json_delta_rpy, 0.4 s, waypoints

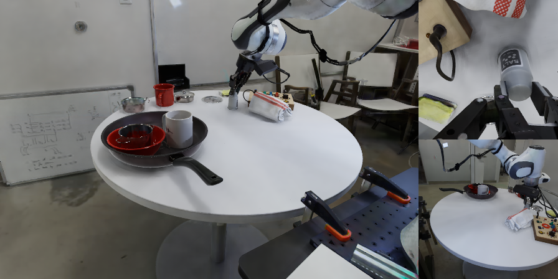R 823 -173 71, 31 13 -94, -37 93 0, 33. Camera -36 470 399, 76 -46 -46, -51 -86 2

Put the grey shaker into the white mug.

{"arm": {"position": {"x": -4.1, "y": 4.8, "z": 10.0}, "rotation": {"roll": 0.1, "pitch": 0.0, "yaw": 0.0}, "grip": 0.00}}
